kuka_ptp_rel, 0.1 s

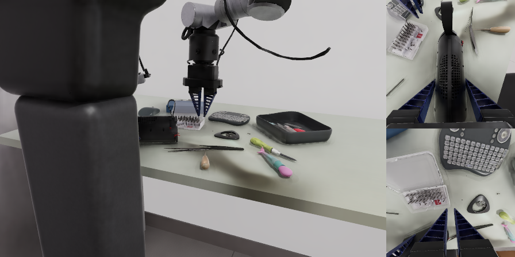R joints -72 -33 69 -79 -73 81 -30, 376 -81 53, 0 0 -100, 1 -100 0, 18. L joints 14 27 -31 -132 25 65 117, 208 41 28, 30 -54 -79, -88 -48 -1, 73. Camera -441 -407 300, 87 38 -32, 40 -92 0

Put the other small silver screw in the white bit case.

R: PTP_REL {A1 0.11, A2 -1.07, A3 0.36, A4 -0.39, A5 -0.31, A6 -0.27, A7 -4.66}
R: GRIP(18.2)
L: GRIP(32.8)
